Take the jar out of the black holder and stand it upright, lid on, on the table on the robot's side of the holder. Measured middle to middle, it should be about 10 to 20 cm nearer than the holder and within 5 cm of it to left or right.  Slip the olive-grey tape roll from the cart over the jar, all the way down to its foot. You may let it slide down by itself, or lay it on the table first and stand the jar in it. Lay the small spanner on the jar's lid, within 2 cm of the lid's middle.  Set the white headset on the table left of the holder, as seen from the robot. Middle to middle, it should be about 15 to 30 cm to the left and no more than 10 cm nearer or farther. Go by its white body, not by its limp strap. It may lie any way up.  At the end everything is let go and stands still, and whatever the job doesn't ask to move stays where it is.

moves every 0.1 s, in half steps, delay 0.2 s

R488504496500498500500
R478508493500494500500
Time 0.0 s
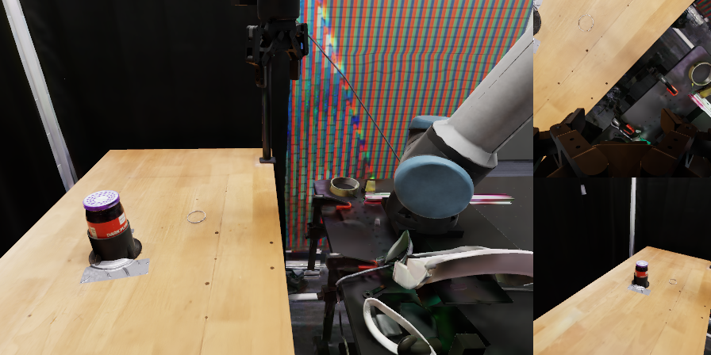C527 R508534419502600499570499572085

R446518483500486500500
R424526475500482500500
R392536463500474500500
R380542459500472500500
R371544455500468500500
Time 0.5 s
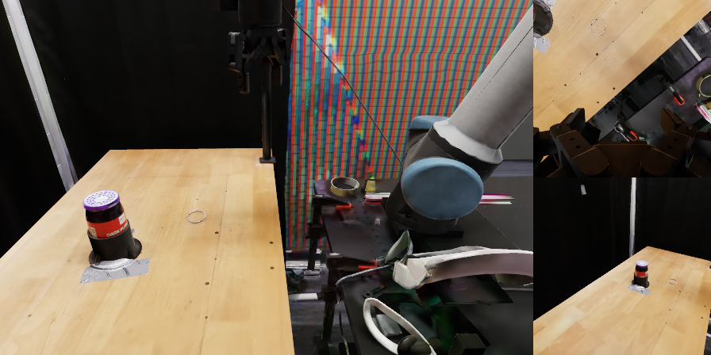C527 R497537415501600500563499578085

R371546455500468500500
R371546455500468500500
R369548457500468500500
R372550457500466500500
R372552457500464500500
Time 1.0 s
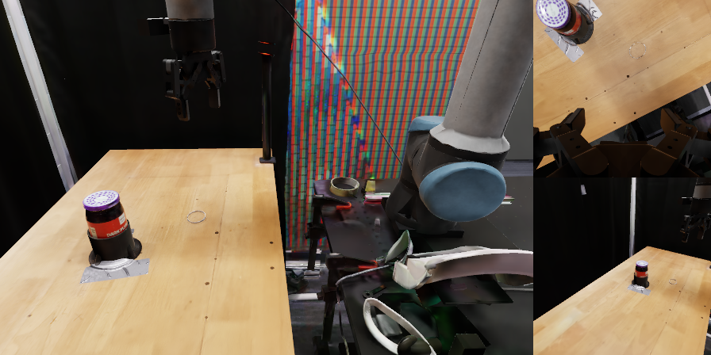C527 R468546406501600500542500591085

R376558457500464500500
R376564457500464500500
R388568461500470500500
R398568464499474498500
R423562474499482498500
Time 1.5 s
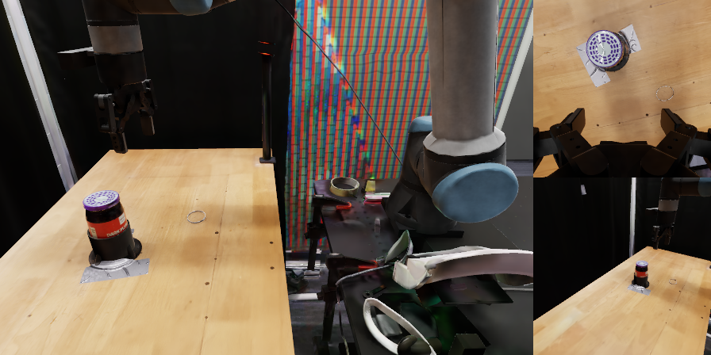C527 R439558396500600500516500599085

R438556478499484498500
R464542485500488500500
R476530489500492500500
R491516494
R496510498
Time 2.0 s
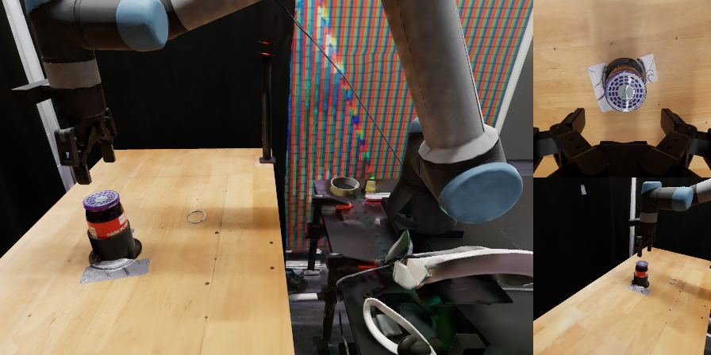C527 R423570391500600500503500600085

R501506497
R502506499
R502506499
R502504499
hold
hold
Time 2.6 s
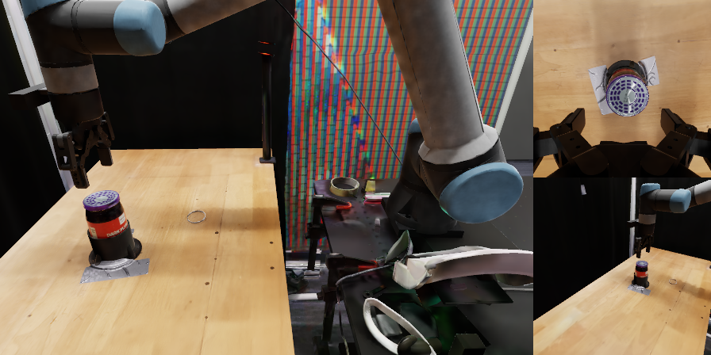C527 R422571391500600500502500600085

hold
R499516503
R496530505
R492558510
R489574512
R494584509
R497580507
R502564503
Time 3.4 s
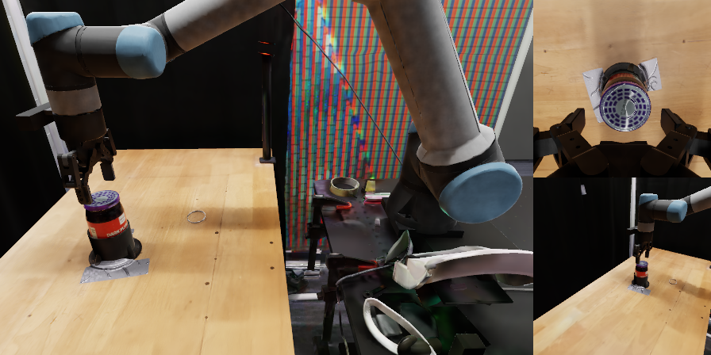C527 R421581392500600500502500600085

R499552503
R501536502
R499530503
R501516502
R499506503
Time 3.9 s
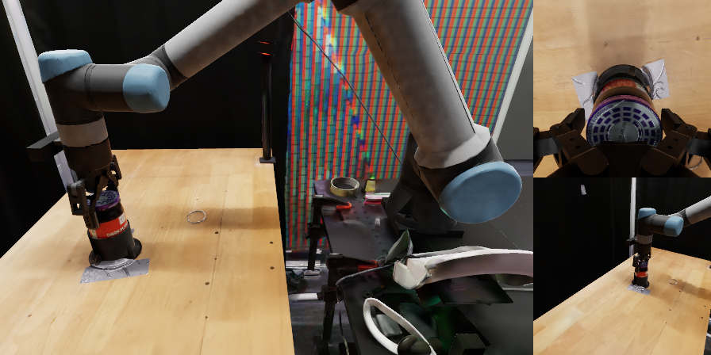C527 R421594392500600500502500600085

hold
hold
R498498501500500500460
R498496501500500500460
R500494500500500500460
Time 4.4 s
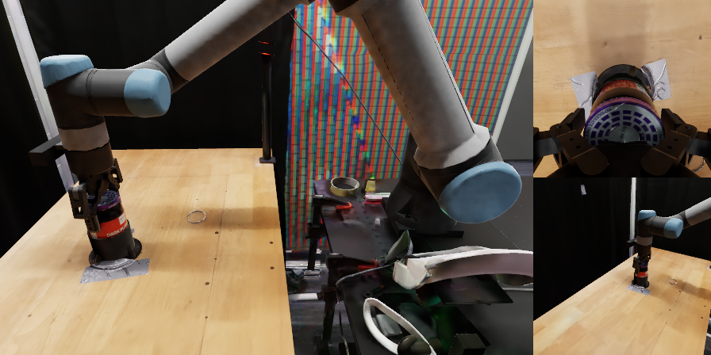C527 R421596392500600500502500600085

R500492500500500500460
R500490500500500500460
R498486501500500500460
R498474501501500502460
R498460501
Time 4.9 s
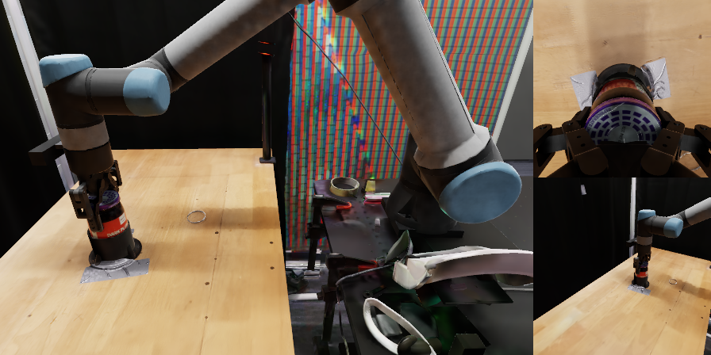C527 R421595392501600500502500600068

R498434501
R496416501
R496402501
R496398501
R504398499
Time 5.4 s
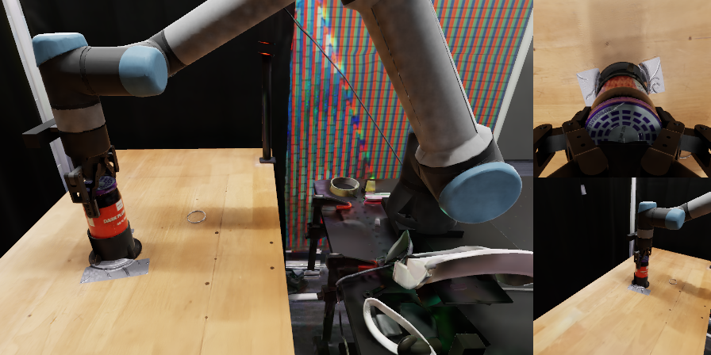C527 R421585393501600500502500600068

R510402501
R536426500
R555448500
R595476500
R617490500
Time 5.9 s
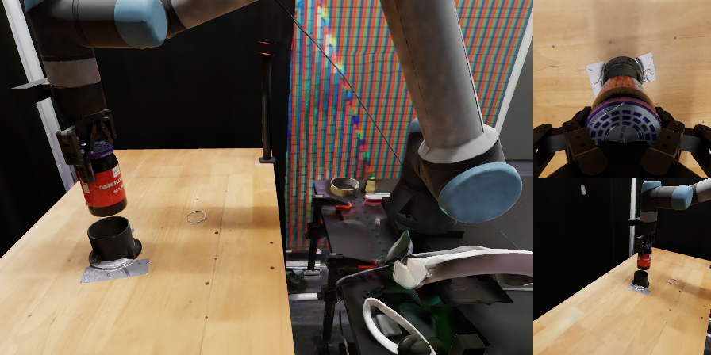C527 R425568392501600500502500600068

R627516501
R617530500
R591560500
R570578502
R537590502
